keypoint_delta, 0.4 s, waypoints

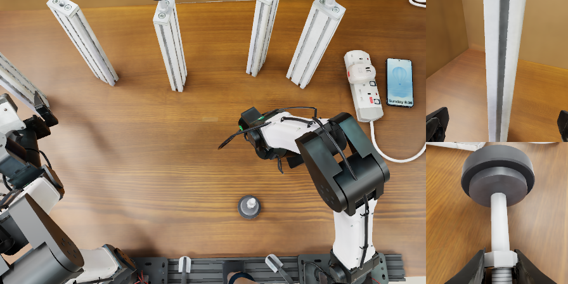R 250 895 285, 76 61 23, 29 0 -96, 20. L -455 736 332, -38 21 90, 92 -1 39, 93. Camera 911, -2 95 31, 100 2 0

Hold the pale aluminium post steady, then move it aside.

R501503502497490533516490477 L499499500505500503496500500
